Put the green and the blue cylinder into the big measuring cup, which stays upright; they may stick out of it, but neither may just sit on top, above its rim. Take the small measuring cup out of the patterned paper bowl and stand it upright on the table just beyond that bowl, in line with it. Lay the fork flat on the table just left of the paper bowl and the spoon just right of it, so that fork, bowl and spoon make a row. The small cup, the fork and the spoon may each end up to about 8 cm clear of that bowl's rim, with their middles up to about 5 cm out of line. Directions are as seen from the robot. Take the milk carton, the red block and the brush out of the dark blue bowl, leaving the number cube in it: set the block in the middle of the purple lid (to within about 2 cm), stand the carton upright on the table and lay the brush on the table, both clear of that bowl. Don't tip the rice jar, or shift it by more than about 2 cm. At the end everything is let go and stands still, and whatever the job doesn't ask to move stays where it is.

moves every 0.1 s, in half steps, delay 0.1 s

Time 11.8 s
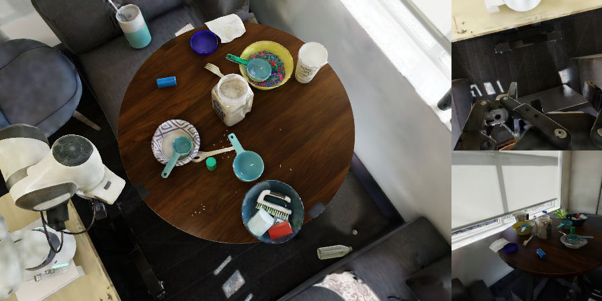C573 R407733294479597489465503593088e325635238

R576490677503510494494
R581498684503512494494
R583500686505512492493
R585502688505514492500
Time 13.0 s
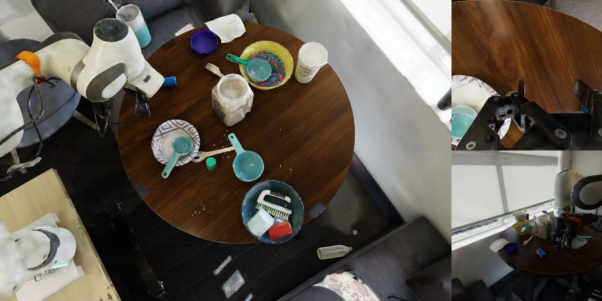C573 R438731365497600499479500598069e368636272

R570502632501508494500
R561500609500506496500
R546498579498506498500
R534494556
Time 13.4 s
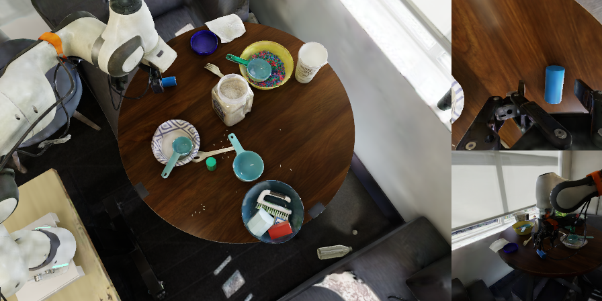C573 R446732383499600502482498598069e378643282

R523492533
R514492518
R509492507
R506492501
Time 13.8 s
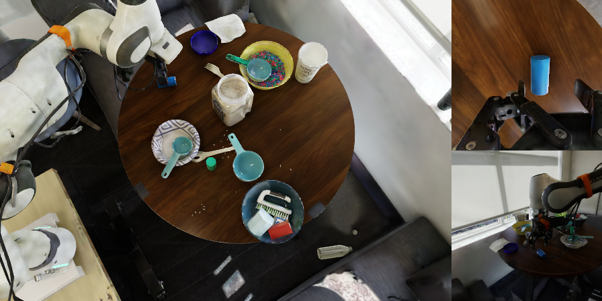C573 R448732387499600502483498598069e382647286

R506494499
R504496500
hold
hold
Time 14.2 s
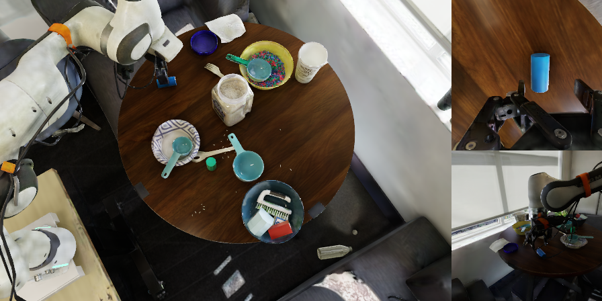C573 R448731387500600500483500599069e382647287

hold
hold
hold
hold
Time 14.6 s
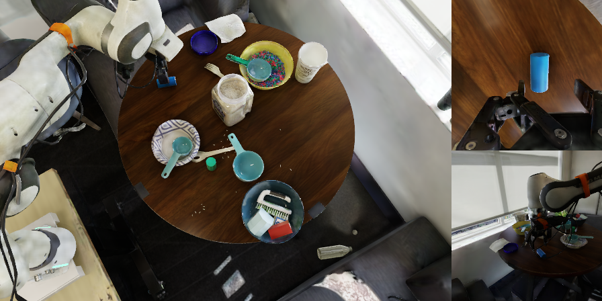C573 R449731387500600500483500599069e383648288

hold
R501512494
R499524490
R499544488500498500500
R499560486500496498500
R501562490
R501556492
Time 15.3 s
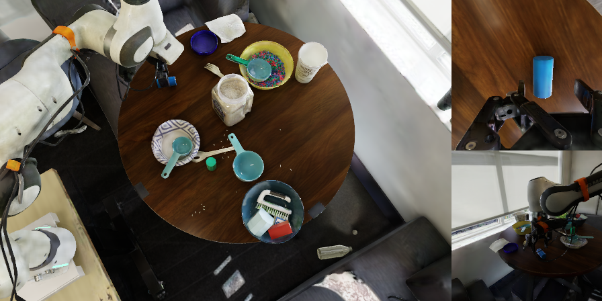C573 R448738386499600499483501599069e383648288

R501544494
R501534494
R502526496
R502524496
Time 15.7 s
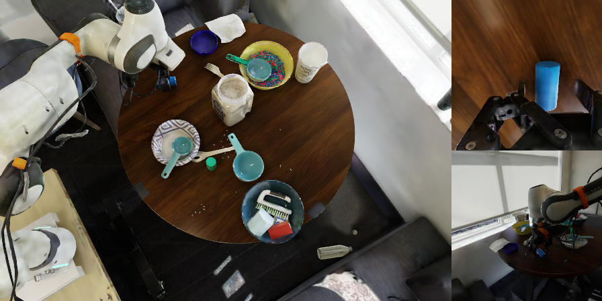C573 R448743386499600498482501598069e384649288

R502518496
R502512496
R502508496
R502506496
